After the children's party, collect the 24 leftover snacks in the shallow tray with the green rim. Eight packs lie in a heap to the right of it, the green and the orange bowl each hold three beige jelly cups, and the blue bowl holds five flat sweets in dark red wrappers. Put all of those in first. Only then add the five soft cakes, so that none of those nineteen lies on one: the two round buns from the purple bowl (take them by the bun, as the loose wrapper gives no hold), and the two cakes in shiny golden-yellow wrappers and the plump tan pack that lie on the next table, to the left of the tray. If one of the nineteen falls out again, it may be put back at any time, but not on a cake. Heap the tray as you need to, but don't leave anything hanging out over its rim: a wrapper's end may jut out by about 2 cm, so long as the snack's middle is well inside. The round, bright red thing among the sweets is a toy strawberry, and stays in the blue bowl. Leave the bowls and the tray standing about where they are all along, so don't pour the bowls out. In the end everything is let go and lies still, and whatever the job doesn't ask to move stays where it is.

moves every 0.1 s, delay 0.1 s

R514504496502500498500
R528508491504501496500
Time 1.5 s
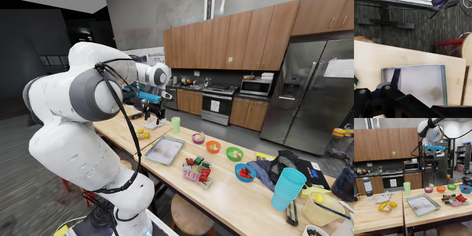C526 R453593418473593475414488549088e438521321

R537510488505501495500
R544511483506501494500
R546511480507501493500
R542510480507501493500
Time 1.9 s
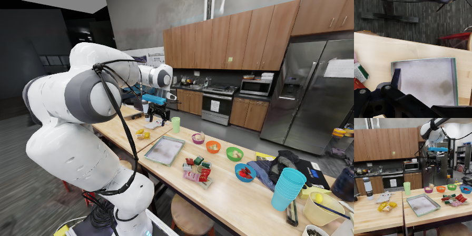C526 R465596416477595479414490551088e438521319

R542511479507500492500
R544511479507500492500
R541511480507500492500
R543511479507500492500
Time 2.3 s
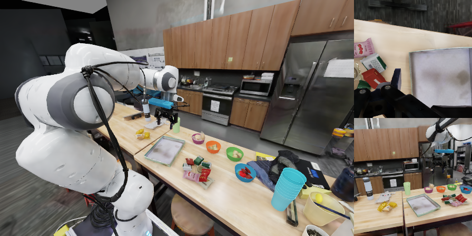C526 R475599412482597484414492551088e437521315

R544511479507500492500
R541510480506500493500
R542510480506500493500
R542510480506500492500
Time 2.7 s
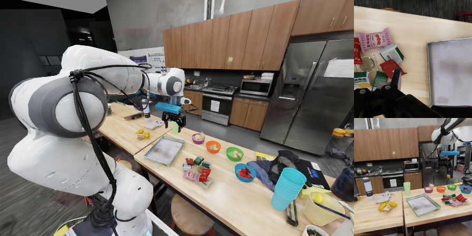C526 R489603408488599490415495552088e435522312

R540510481506500492500
R529507484505500494500
R524505486504500495500
R521504487504499495500
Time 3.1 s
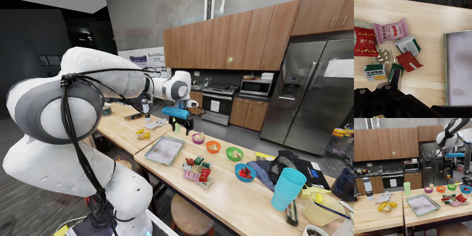C526 R499606404493600495415497553088e435522310

R521504488504499495500
R519503488503499496500
R517503489503499496500
R515502490502499496500
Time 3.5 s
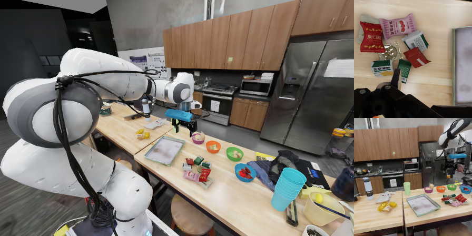C526 R503607403496600497415498553088e434522309

R514501490502499496500
R513501490502499497500
R513501490502499497500
R511501491502499497500
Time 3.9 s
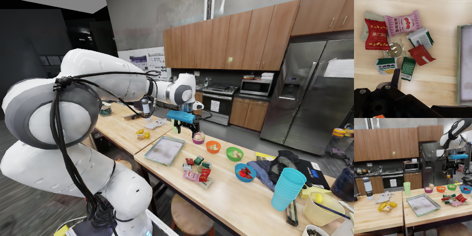C526 R507608401497600499416498553088e434522309

R509500492501499497500
R506499493501499497500
R505499493
R504499493
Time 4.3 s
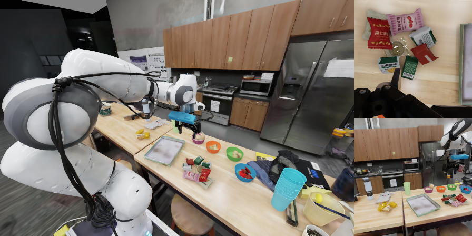C526 R508609401498600499416499554088e434522309

R504499493
R503499494
R502499496
R501499498
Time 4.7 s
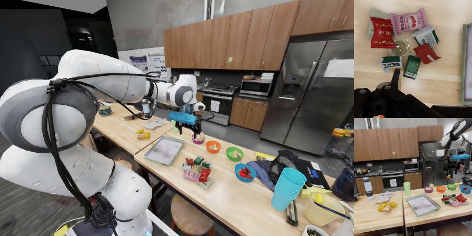C526 R509608400500600500415500553088e433523308

hold
hold
hold
hold
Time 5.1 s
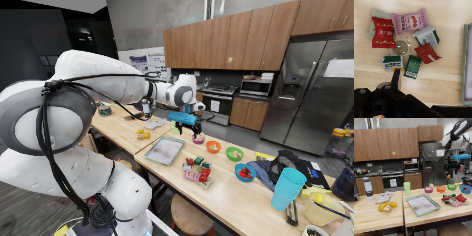C526 R509608399500600500415500553088e433523308

R508510504497508500500
R515519508495516499500
R522528512493523499500
R525533515492526499500
R527534518491527499500
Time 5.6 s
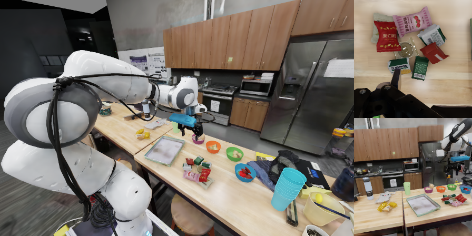C526 R513614400501600497425503566088e436522313

R528532519491528498500
R529530521491529498500
R529530521491529498500
R529530521491529499500
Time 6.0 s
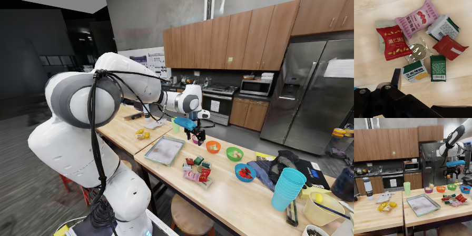C526 R520624403501599489445510583088e443521324

R530531521491529499500
R530531522491529499500
R530532522491529498500
R529532522491528498500
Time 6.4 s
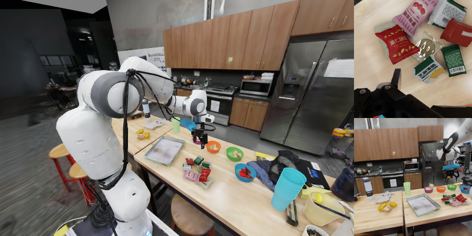C526 R527632405499598483466516593088e452522334

R528533521490528498500
R527533521490529499500
R527533520490529499500
R526533518490529500495
